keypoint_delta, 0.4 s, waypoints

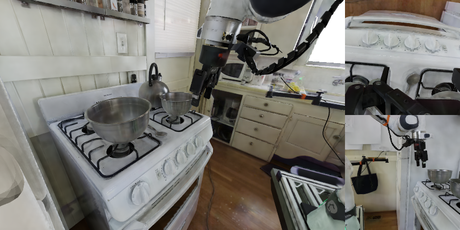R 95 148 413, -11 99 7, -56 0 -83, 87. Camera 331, 2 43 90, 100 -4 0

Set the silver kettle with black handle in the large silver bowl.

R490451589472509467449474518
